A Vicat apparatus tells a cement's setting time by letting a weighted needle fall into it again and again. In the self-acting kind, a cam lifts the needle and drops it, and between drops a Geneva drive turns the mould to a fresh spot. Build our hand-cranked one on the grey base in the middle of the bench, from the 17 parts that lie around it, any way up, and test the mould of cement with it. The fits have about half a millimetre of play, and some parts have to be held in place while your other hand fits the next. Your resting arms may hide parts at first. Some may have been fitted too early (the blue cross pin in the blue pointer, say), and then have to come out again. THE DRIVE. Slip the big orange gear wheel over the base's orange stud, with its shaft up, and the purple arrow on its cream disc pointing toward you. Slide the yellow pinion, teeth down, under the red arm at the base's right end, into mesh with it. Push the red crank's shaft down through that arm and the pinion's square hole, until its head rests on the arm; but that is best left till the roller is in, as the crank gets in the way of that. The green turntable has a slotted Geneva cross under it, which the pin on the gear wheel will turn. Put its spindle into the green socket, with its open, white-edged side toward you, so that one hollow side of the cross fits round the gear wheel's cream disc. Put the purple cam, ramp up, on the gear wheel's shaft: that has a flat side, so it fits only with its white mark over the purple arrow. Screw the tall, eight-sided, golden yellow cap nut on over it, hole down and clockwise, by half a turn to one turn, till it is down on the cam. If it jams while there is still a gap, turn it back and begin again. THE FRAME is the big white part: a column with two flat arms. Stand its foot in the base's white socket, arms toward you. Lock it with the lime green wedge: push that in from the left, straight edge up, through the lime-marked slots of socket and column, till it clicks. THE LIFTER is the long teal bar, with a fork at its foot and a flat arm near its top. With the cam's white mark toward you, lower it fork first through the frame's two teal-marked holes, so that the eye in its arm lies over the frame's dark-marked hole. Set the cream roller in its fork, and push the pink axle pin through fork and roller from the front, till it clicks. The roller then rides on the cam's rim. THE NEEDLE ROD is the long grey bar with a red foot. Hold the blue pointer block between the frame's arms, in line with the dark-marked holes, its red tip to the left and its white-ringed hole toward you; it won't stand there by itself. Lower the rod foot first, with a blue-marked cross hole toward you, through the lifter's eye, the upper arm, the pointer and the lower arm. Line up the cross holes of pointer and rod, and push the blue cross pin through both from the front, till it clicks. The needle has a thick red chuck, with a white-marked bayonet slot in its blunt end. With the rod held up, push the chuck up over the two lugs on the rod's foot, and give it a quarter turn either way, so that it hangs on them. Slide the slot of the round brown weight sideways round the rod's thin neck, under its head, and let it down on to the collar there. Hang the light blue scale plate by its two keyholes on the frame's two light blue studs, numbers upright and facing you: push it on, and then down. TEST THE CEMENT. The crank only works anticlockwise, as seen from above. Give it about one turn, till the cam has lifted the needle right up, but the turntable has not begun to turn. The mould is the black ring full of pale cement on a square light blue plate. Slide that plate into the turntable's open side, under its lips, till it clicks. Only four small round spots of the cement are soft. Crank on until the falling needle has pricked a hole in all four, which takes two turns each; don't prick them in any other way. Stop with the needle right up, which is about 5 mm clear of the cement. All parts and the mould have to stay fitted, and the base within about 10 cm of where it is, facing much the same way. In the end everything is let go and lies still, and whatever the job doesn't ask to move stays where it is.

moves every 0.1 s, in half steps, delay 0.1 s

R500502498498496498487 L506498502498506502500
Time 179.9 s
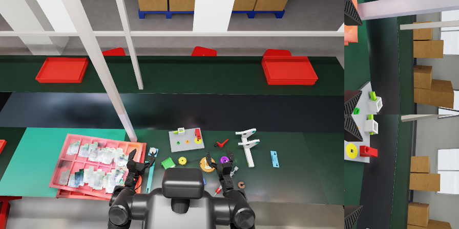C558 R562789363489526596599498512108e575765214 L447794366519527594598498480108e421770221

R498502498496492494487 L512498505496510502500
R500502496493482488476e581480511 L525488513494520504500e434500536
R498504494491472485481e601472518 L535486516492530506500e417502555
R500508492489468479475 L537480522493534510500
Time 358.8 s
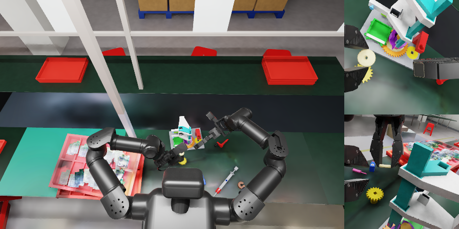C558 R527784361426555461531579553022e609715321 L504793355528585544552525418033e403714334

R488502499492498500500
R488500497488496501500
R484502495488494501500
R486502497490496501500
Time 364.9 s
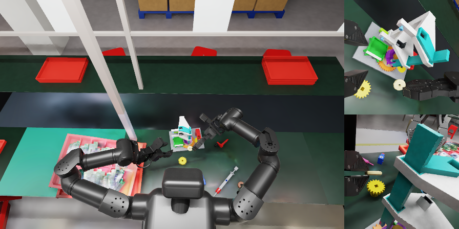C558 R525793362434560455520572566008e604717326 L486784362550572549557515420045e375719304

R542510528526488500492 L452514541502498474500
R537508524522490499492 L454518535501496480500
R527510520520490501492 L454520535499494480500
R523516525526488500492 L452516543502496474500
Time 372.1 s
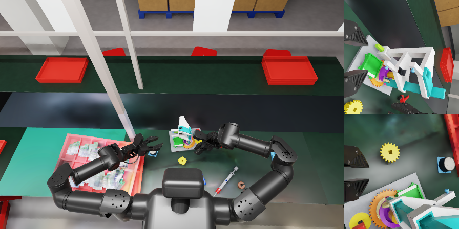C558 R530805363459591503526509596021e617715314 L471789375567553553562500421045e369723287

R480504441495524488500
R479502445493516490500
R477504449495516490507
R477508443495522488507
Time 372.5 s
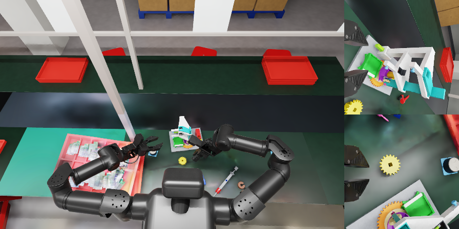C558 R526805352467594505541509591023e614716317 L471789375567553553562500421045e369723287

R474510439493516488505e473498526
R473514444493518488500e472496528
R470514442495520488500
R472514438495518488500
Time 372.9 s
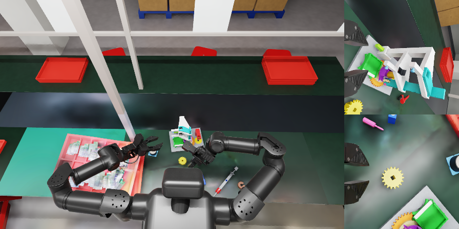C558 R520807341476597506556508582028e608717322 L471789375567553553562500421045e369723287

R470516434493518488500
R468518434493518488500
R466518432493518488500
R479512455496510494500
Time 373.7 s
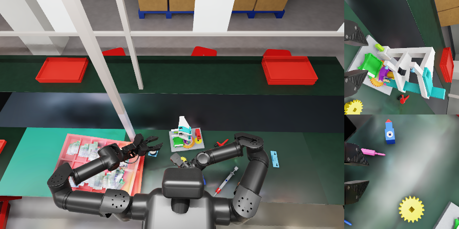C558 R508813319492600503577504563028e593725332 L471789375567553553562500421045e369723287

R486508465498508494500
R484508467498510494500
R484508465496508494500e461496516
R488506473498506496500e463484516
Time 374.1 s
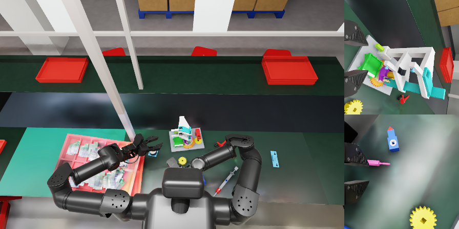C558 R505814311496600501582502557028e585728334 L471789375567553553562500421045e369723287

R493504484500504496500
R495504484
R495502486500504498500
R495502486500504496500e473482512
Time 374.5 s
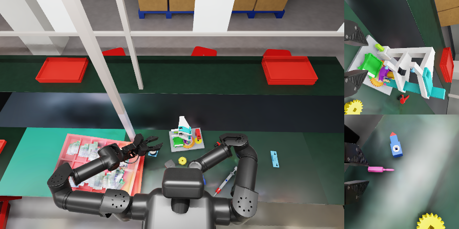C558 R503815308499600501584501554028e579727337 L471789375567553553562500421045e369723287

R493504484498504498500e469476514
R496502492500502498500
R500502496
hold
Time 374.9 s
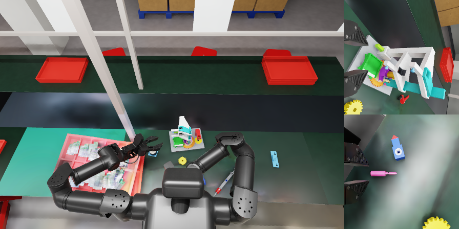C558 R501816305500600499586501551028e575725338 L471789375567553553562500421045e369723287

hold
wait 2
R500506502
R498514504
R496530506
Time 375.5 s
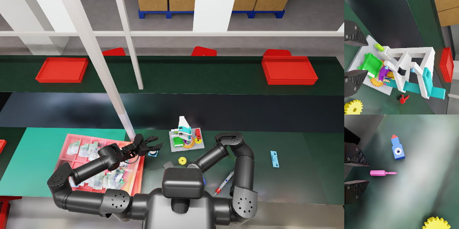C558 R502817306500600500586500551028e574725338 L471789375567553553562500421045e369723287

R494544508e480506503
R496546506e480508501
R499540510
R500534504
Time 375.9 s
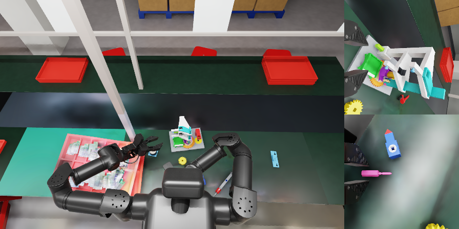C558 R500825307500600500586500551028e572727338 L471789375567553553562500421045e369723287

R502532500
R500518498
R500506498
R498500498500498500472
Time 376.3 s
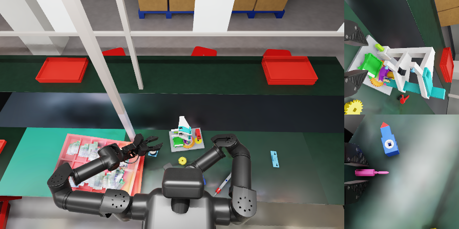C558 R501830307500600499586500551028e571729338 L471789375567553553562500421045e369723287

R500500500500498500472
R500500500500500500481e504508498
R500500500500500500488e504508498
R500500500500500500488
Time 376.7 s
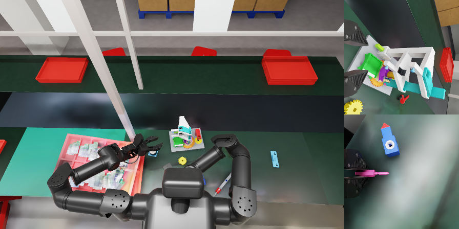C558 R501830307501600500586500552012e571730338 L471789375567553553562500421045e369723287

R500500500500500500488
R500494500
R500488500
R500474500
R500462502
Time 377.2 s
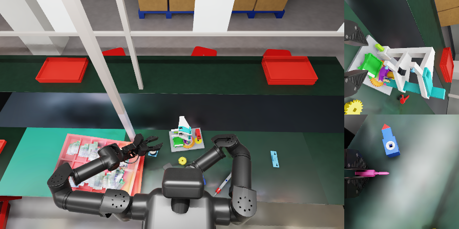C558 R501828307501600499586500551012e571729338 L471789375567553553562500421045e369723287

R498450502
R498444502
R496466502
R498488504
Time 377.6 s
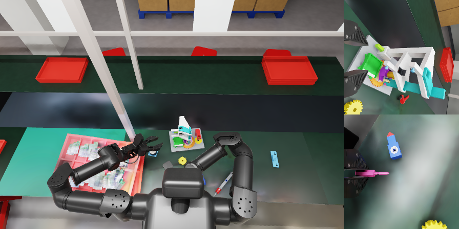C558 R501819307501600499586500552012e573725338 L471789375567553553562500421045e369723287

hold
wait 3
R509494510500502504490
R515490517498506508490
R530484536497510516490
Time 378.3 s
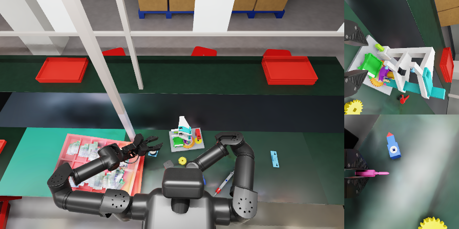C558 R501818308499600499586501551012e575724338 L471789375567553553562500421046e369723287

R541480548495512522490
R541482546497514518490
R539484548497514518490
R539486554495514522490
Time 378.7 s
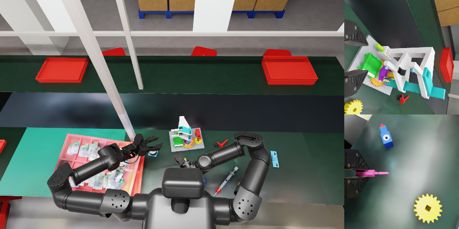C558 R508814316484599496589516544012e596719331 L471789375567553553562500421046e369723287

R537488556495514520490
R534492560495514520490e559478452
R530496568495516522490e549482455
R530498566497516518490
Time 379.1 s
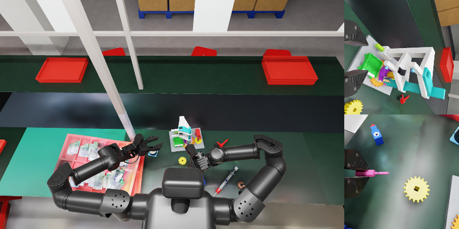C558 R514812327467594494588533535012e610715320 L471789375567553553562500421046e369723287

R524502565497514518490
R518504569495514522490
R520506571495514520490
R518508569495514518490
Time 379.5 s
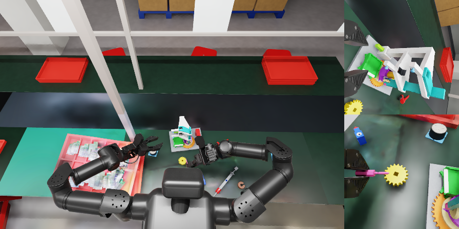C558 R518811340452587494584548525012e616715314 L471789375567553553562500421046e369723287

R514508569495514520490
R514510565495512518490
R510510541497508510490
R506508534498506508490
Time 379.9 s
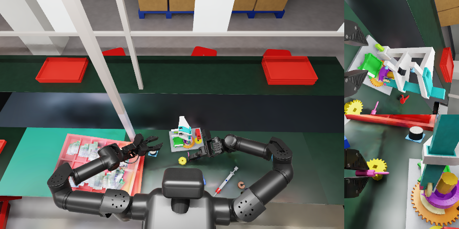C558 R520813353440580496578560516012e617716314 L471789375567553553562500421046e369723287

R504504532497506510490
R508506534498506508490
R504506526498504508490
R501506520498504506490
